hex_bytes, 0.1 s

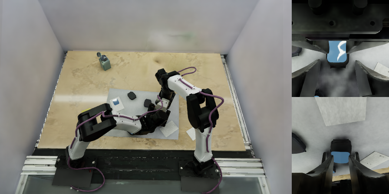R 108 925 466, 0 100 1, 90 1 -43, 31. L 94 945 436, 36 53 77, 90 1 -43, 65. Camera 966, 2 86 50, 100 -2 0

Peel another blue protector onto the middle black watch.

7FD804813800800800AD97FE8058037F88077F795F
